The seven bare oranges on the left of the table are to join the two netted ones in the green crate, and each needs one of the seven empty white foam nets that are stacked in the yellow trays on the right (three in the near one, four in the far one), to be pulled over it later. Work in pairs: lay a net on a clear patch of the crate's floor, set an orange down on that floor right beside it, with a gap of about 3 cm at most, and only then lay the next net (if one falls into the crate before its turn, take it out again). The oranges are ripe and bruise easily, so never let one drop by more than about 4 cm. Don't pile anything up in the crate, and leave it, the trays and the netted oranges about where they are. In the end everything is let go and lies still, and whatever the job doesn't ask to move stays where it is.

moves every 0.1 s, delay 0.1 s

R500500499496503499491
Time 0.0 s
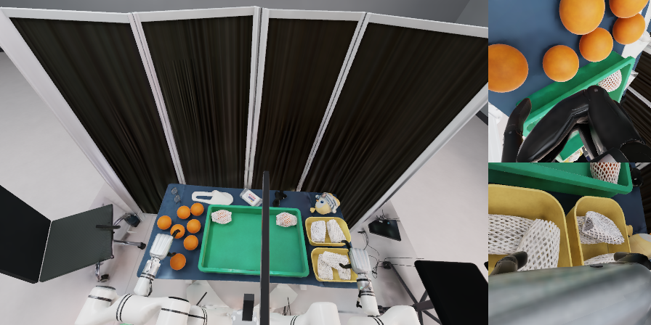C548 R628765343455572552516449585097e629694263 L422764353553576538515447583096e392696279

R500500498492506499491
R499500497483511499500
R499502496475516498500
R499512496473517500500
R499525496472517502500
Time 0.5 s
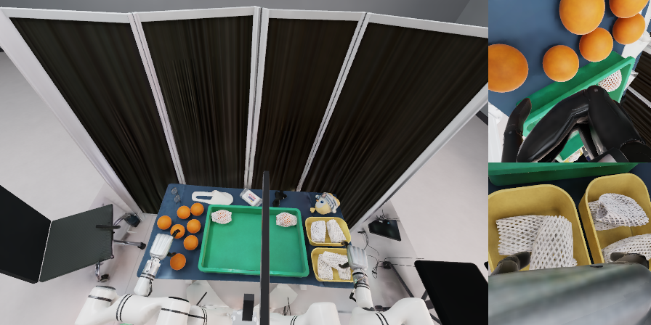C548 R628768341467588533534479591090e629682268 L422764353553576538515447583096e392696279

R497536497480512503500
R495540500489507503500
R498535498493504502500
R497524500497502501500
R499514500
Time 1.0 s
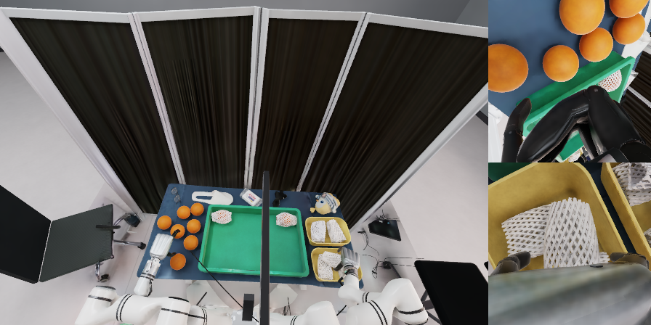C548 R627784340467593517546500589090e627682278 L422764353553576538515447583096e392696279

R499510499
R501504500500500500460
R501502500500500500460
R500501500500500500460
R500500499500500500460
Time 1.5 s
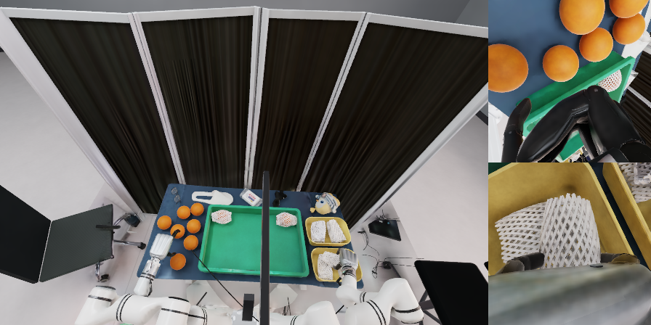C548 R627787340467593517547500588055e627685279 L422764353553576538515447583096e392696279

R499494500500500500460
R498488500500500500460
R486478507500499500490
R475472514
R459476526501497500490
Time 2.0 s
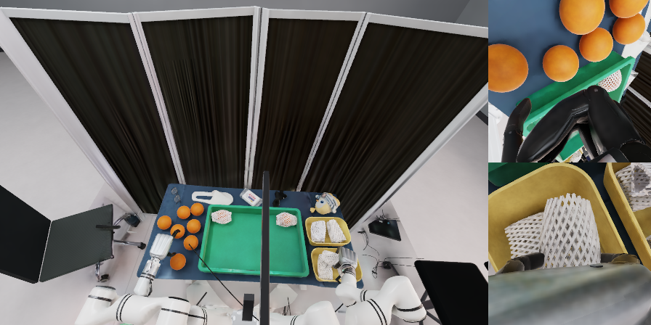C548 R621779342467593516546501589055e625682283 L422764353553576538515447583096e392696279

R449484532501497500490
R440493535501497501490
R440498535500497501490
R440500533500497501490
R440499533501497501490
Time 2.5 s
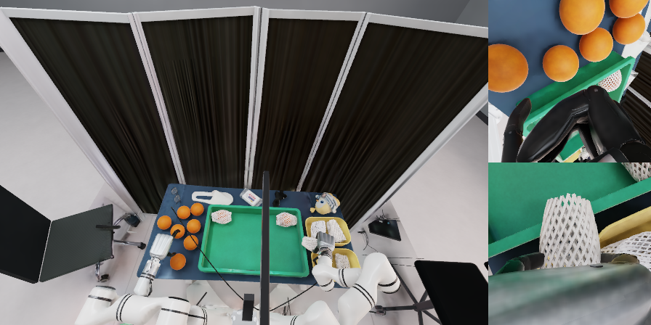C548 R595775360467593515541500591055e615685302 L422764353553576538515447583096e392696279

R439500530500497501490
R438500528500496501490
R436500524500496501490
R435500521500496500490
R433500517500496500490
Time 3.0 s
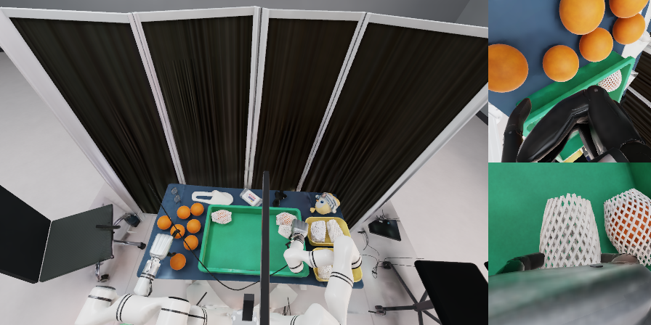C548 R564775375466593514535499594054e594693319 L422764353553576538515447583096e392696279

R432500513500496501490
R431500507499496501490
R432500503499496500490
R432501500500496500490
R432501497500496500490
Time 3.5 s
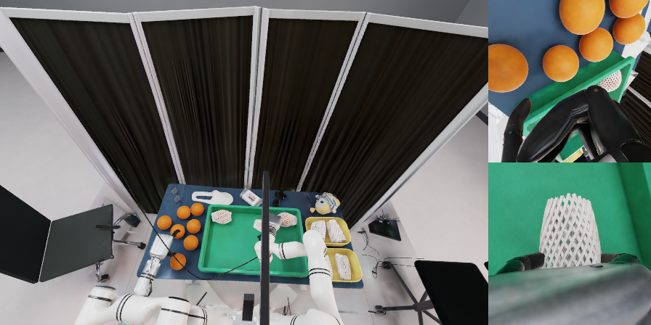C548 R531775381465593511529499596054e569698326 L422764353553576538515447583096e392696279

R441502496499497500490
R449504495499497501490
R465506496
R476506496
R490503498
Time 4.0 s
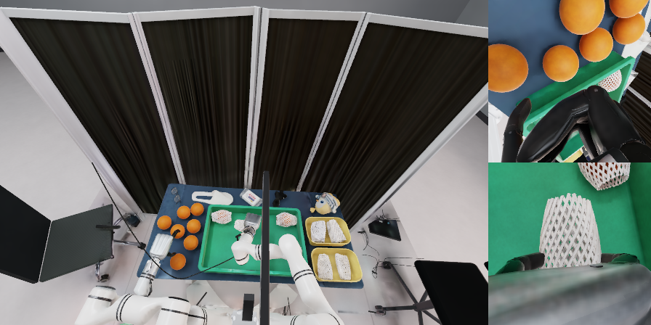C548 R509777381464593510526500597054e550701324 L422764353553576538515447583096e392695279

R496501498
hold
hold
R493502500500499500490 L502500502498503502500
R486503500 L504500505496506504500
R475516499500498500490 L508499511492513509500
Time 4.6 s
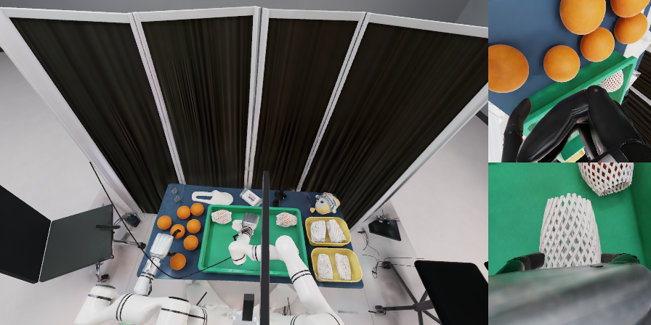C548 R506777381464593510525500597054e545704321 L423764354553578534520450584096e392692283

R469529499500497500490 L511499514489518513500
R475536496499497500490 L513502518489522518500
R486536496 L514508519489524520500
R494527498 L511525518492522519500
R496519498 L509540516496520518500
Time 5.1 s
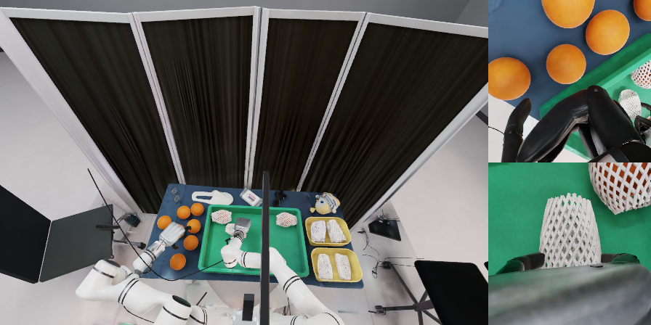C548 R497793381464593508523501597054e535712315 L429769362533594503561476576096e397681296

R498511500e492502494 L509550508497513511500
R498508499e493499496 L508549505498508505500
R499503499500499500532 L504538500498504502500
R499501499500499500532 L504525500
R500500500500500500522 L502515500500500500488
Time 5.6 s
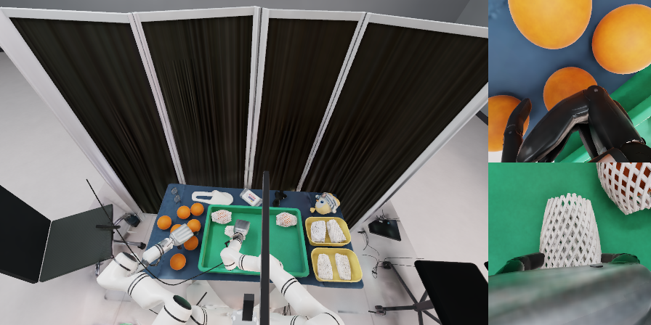C548 R496796381463593508522500597073e533714312 L431789365522597497573486567096e401693304

R500499501500500500506 L502511498500500500488
R500493500 L500505499500500500462
R500487500 L500501500500500500466
R507471501501502500500e507472515 L500501499500500500481
R511458501e511462519 L500500499500500500481
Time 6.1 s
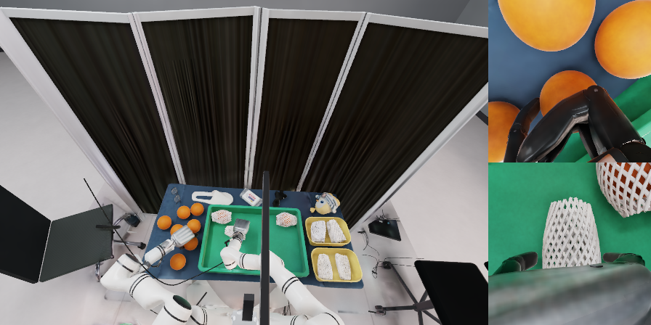C548 R497791380463593508523501597075e536709316 L432791365522597496573486567073e401695304

R529451504502505499517 L500496500500500500481
R544452504503508500517 L500491500
R560468503503511499510 L501481502
R566482503503512499500 L502473503
R570495501503512498500 L509461509
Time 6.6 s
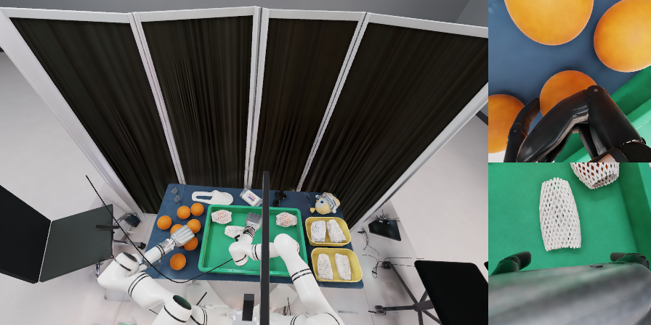C548 R519772380465592517535496593090e550694324 L432786364522597495573487567073e401689305

R570498501503512498500 L515453513501501500490
R569500500503512498500 L527456521501502500490
R569499501503512498500e542506503 L534464525501503500490
R569500501503511498500e543506500 L543476527501504500490
R569500501503512498500 L545486528501503500490
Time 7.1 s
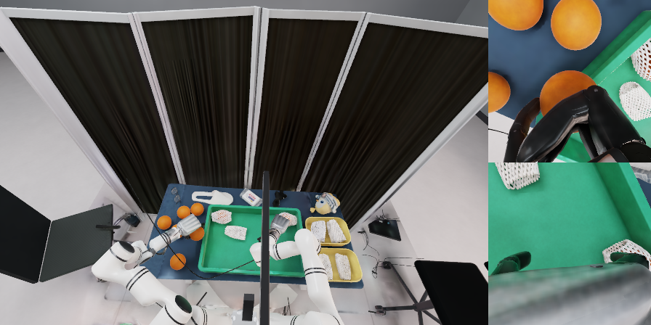C548 R554772379472592528554490584090e570693326 L446768373522598495575487564073e405675309

R570500500503512498500 L548493528501503500490
R569499500503511498500 L549497527500504499490
R569500500503511497500 L550499527500504499490
R568500500503511498500 L549498529501504499490
R567501499502511498500 L548498527500504499490
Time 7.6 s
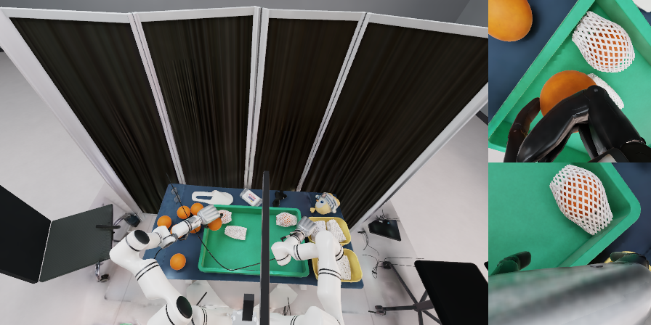C548 R589771378483591538569484570090e588693322 L470767386521598494579487560073e415676318

R568500500502512498500 L546499525500504500490
R559500500502510498500e528502486 L538501521501503500490
R551500500502509498500e523503487 L532502517
R534500500502506499500 L521503511500501499490
R522499500501503499500 L515502507
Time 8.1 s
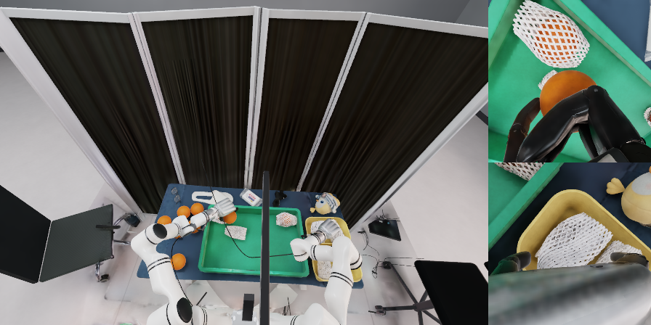C548 R616771377493590543579479557090e600693317 L487768395521597493581487557073e425680326

R510500501 L507501504
R504500501 L503499501
L502498502
L502498502
L501498501
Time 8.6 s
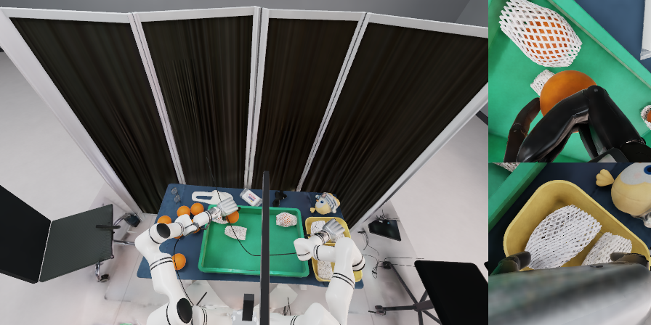C548 R618771377493590543580479557090e601693316 L489769395521597493581486557073e427681327

L502498501
L501498501
L501498501
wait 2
R498501502498503499500 L506500504500501500490
R495501504497507498500 L513501508
R488511509495511497500 L523517512500503500490
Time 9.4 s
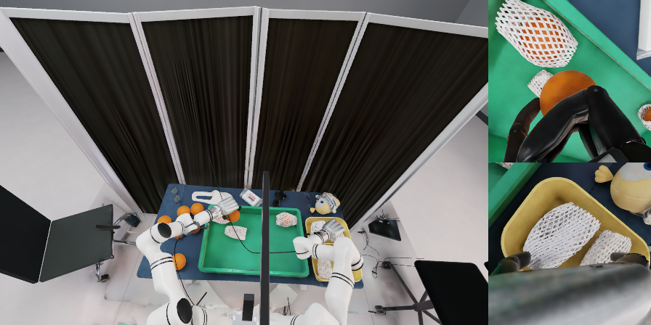C548 R618772378497591541582479553090e597696317 L491768397521597493582486556073e430684328

R485521511492514496500 L530532515
R484529508494510498500 L524542509
R487531505497505500500 L515543503500502501490
R494525500498503500500 L506535499
R496517500 L503525497
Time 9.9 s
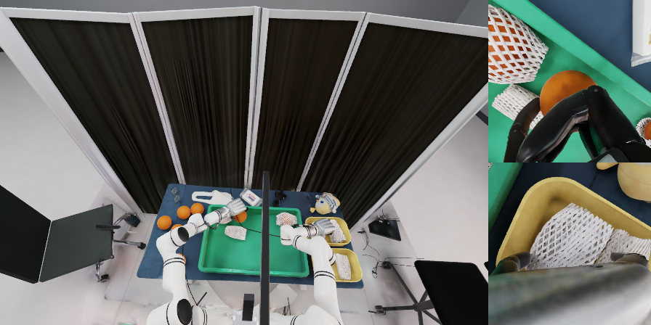C548 R614784381507594532588479542090e582707322 L500785402521598493583486553073e440698331

R498510500500500500491 L501516498
R498507500500500500491 L499511499
R500503500500500500460 L500505499499500500517
R499501500500500500460 L499502499499500500517
R500500500500500500460 L499494498500500500510
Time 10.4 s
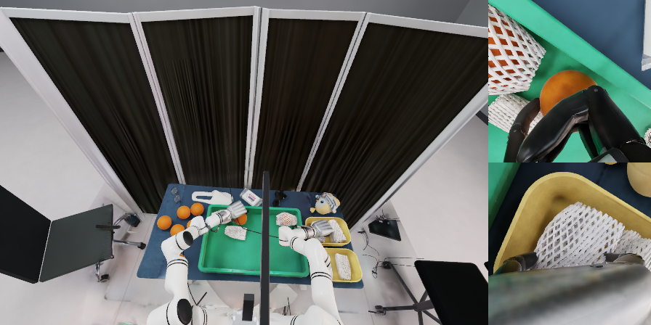C548 R614787381507594532588479542074e579710322 L501788402522597492583486554078e441701330

R500500500500500500460 L498489498
R499494500500499500460 L487476492499497499500
R498489500 L478467485499496499500
R495479500500497500490 L461471473498492497514
R488473499500495501490 L448480463498490497514
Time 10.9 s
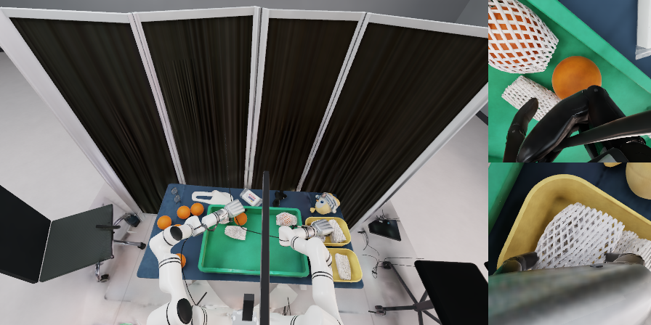C548 R612783381506595531587480545073e581706322 L494776396523597495581483556085e429691327

R471472498501487502490 L442494455496489495508
R456474496500479503490 L443498456497489495500
R449482495499474503490 L443502455498489496500
R449488496500474503490e510486498 L443502455498490496500
R446495494499473503490e506493498 L444503454498490496500
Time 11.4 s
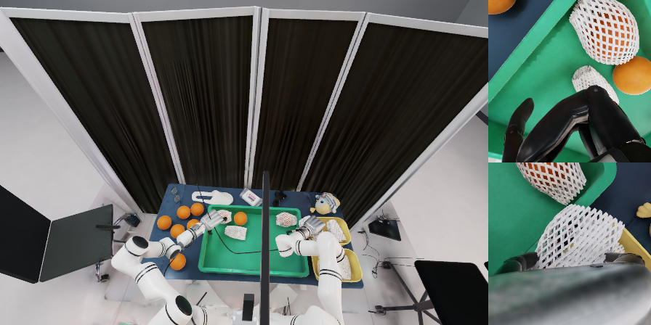C548 R590773379489595529566485574073e587694323 L465773375532595497569479570090e407684311

R445497495500473503490 L444503455499490496500
R445499495499473503490 L445503454499490496500
R443498495498472503490 L445503453499491497500
R445498495498473502490 L445503453500491497500
R447498495498474502490 L444503454500491497500
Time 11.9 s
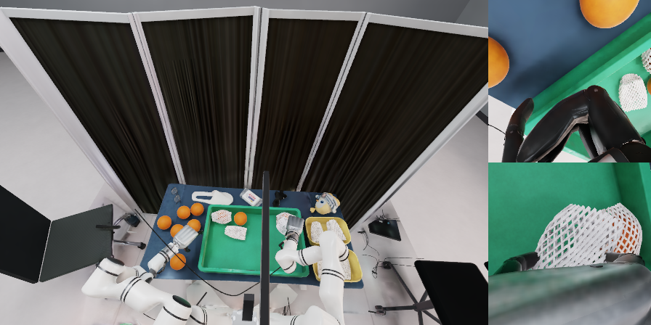C548 R561773377473595517523489597073e589690322 L437773354540592503554474580090e395683294

R455501495498479502490 L452504459499492497500
R463502496499483501490 L458503465500493498500
R475503497499488500490 L472503475500495499500
R484503498499492501490 L483504482499497500500
R493502500500497501490 L494502491
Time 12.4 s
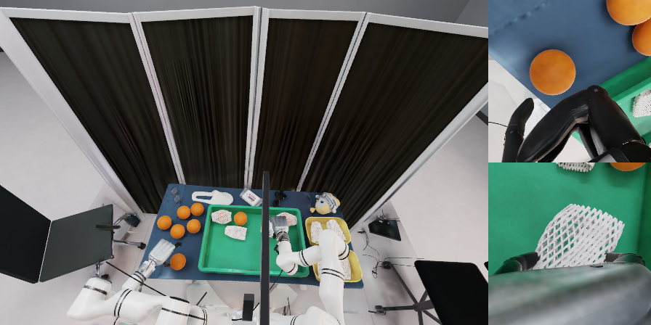C548 R545774376467594506496492600072e588688323 L419773340542590508545472585090e392684283

L498503495
L500503497
L500503497
L500503497
L500503497
L500502497
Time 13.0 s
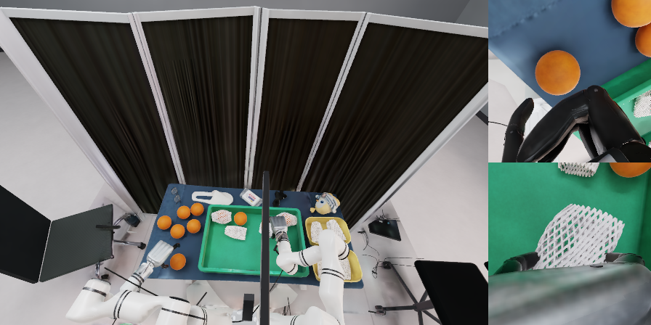C548 R544774376467594506495492600072e588688323 L418774340542590507545472585090e391685282

L500502498
hold
hold
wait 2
R493501499499499500490 L500508500
R486502499 L500516500
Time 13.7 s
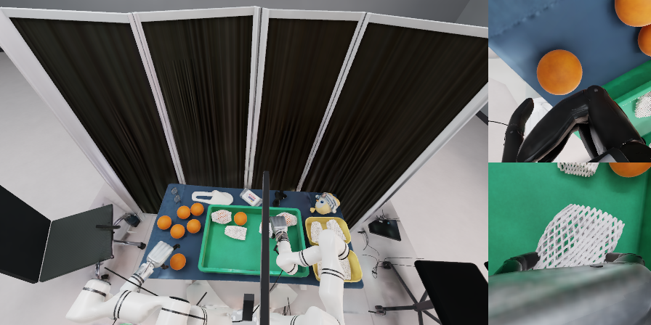C548 R544775376467594506495492600072e586690323 L418775339542590507545473585090e392688282

R473516497498498500490 L500528500
R466531496 L500537500
R473540494498499501490 L502531500
R485541495 L502521501
R495532498 L501512502501499499491
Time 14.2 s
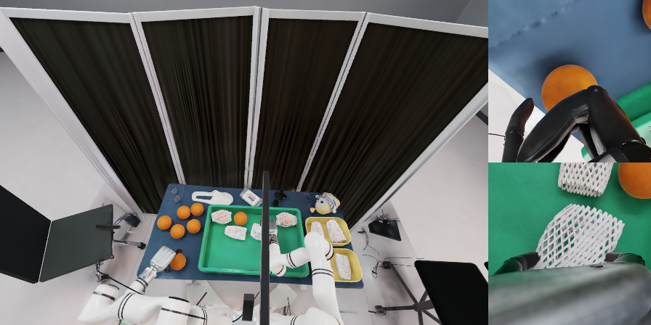C548 R532789376466594504494494600072e577700325 L418790339542591506545473585090e393699281

R496522497 L501508502501499499491
R498513499 L500503502501499499463
R499509498 L499500502501500500465
R499504499499499500525 L499499501500500500481
R499501499499499500525 L499499501500500500481
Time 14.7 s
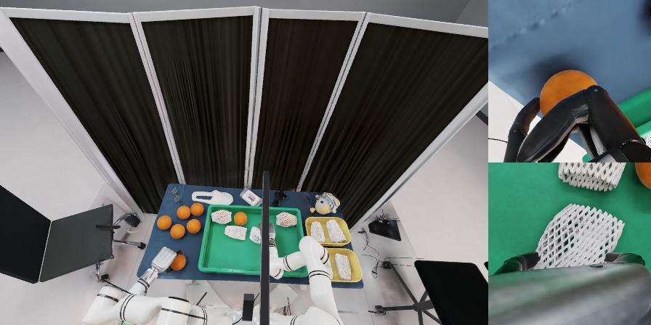C548 R532796375466594503494494600072e575707324 L418792339543590507544472585074e393702281

R500500499499499500517 L499493501500500500481
R500499500500500500505 L499488501
R500494499 L502474504
R500488499 L504464505
R505471501499501500500 L513453513501501500490
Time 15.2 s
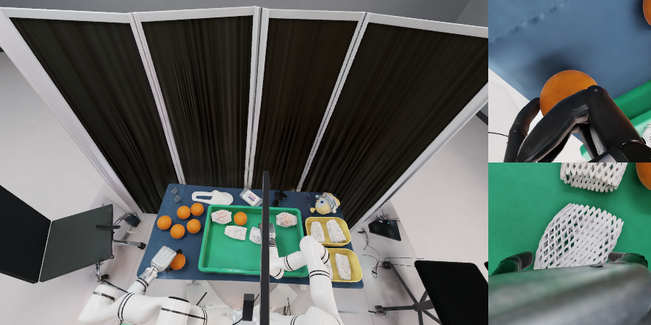C548 R532794375466594503493495600086e577703324 L420784339543590506544473585074e393694282

R510458502499503500500 L522449519501502501490
R527452505499509500500 L536457528502504500490
R542455504498514501500 L544471532501505500490
R557469505497518501500 L551484534500505499490
R564484504496520502500 L552491535501505499490
